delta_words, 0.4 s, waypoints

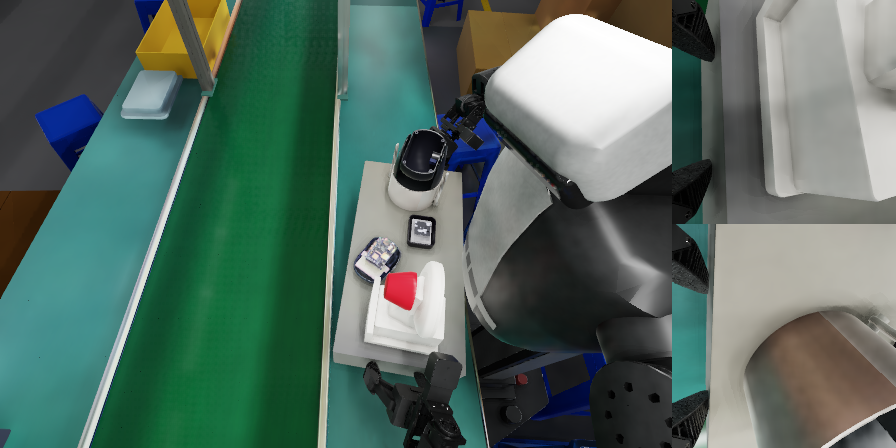R 215 814 649, -58 71 -41, -81 -57 14, 92. L 126 813 129, -10 77 64, 95 25 -16, 92. Camera 922, 0 85 52, 100 0 0

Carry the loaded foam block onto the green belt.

R left 59 up 19 near 28 tipnear 1 ccw 4 tipleft 2 L left 38 up 29 away 17 tipaway 4 cw 1 close 1
